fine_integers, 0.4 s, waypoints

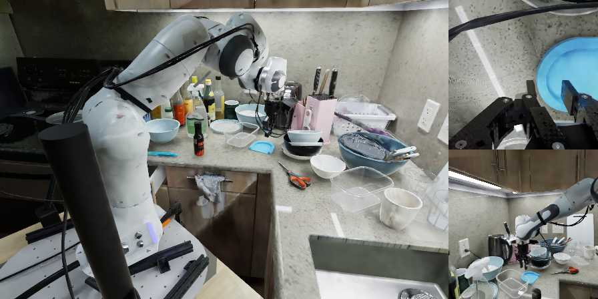R 729 61 59, -1 1 -100, -97 -24 1, 35. Camera -192 -524 544, 64 61 -47, 69 -72 0
72856,6137,5920,-24768,19310,297,3457

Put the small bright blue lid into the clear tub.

72688,6805,1425,-24978,18986,876,3379
